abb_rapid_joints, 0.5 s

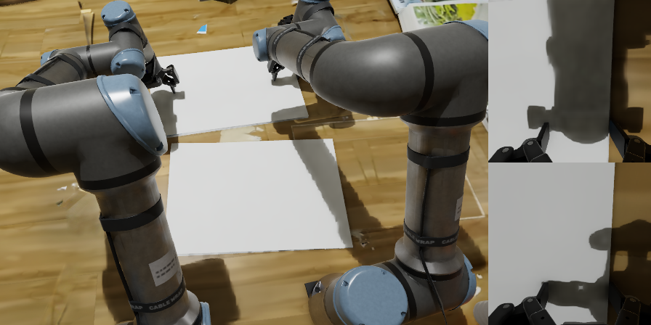R joints -87 -129 -84 -56 98 5, 704 -309 9, 0 13 -99, -4 -99 -13, 80. L joints -89 -131 -80 -59 82 183, 718 101 11, 0 -13 -99, 3 99 -13, 80. Camera 0 -7 852, 45 -11 -89, -21 -98 1
T_ROB_R: MoveAbsJ [-87.0,-129.5,-84.5,-55.6,97.7,5.0], vmax, fine, tool0;
T_ROB_R: g_MoveTo 79.7;
T_ROB_L: MoveAbsJ [-88.6,-131.3,-79.8,-59.1,82.5,183.1], vmax, fine, tool0;
T_ROB_L: g_MoveTo 79.9;

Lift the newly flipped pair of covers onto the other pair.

T_ROB_R: MoveAbsJ [-87.0,-129.3,-84.4,-55.6,97.8,5.0], vmax, fine, tool0;
T_ROB_R: g_MoveTo 79.6;
T_ROB_L: MoveAbsJ [-88.4,-131.4,-80.0,-58.8,82.5,183.2], vmax, fine, tool0;
T_ROB_L: g_MoveTo 80.2;
